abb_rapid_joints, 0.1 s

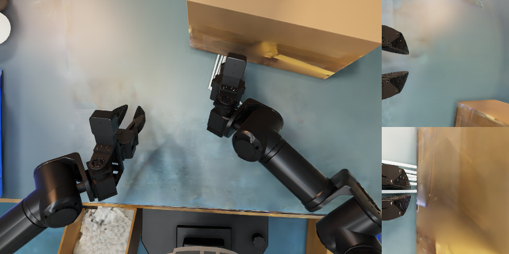R joints -27 -16 52 -88 -68 19 -67, 530 -79 12, 68 -17 -72, -23 -97 1, 10. L joints 5 58 -30 -133 77 27 55, 388 203 79, 69 -5 -72, -8 -100 0, 29. Camera 298 -3 871, 5 5 -100, 2 -100 -5
T_ROB_R: MoveAbsJ [-26.9,-16.5,51.7,-87.8,-68.4,19.3,-67.3], vmax, fine, tool0;
T_ROB_R: g_MoveTo 10.0;
T_ROB_L: MoveAbsJ [4.7,57.7,-29.9,-133.1,76.8,27.0,55.4], vmax, fine, tool0;
T_ROB_L: g_MoveTo 29.1;

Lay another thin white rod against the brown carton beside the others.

T_ROB_R: MoveAbsJ [-26.7,-18.6,51.6,-91.9,-70.0,21.3,-67.8], vmax, fine, tool0;
T_ROB_R: g_MoveTo 19.4;
T_ROB_L: g_MoveTo 29.9;
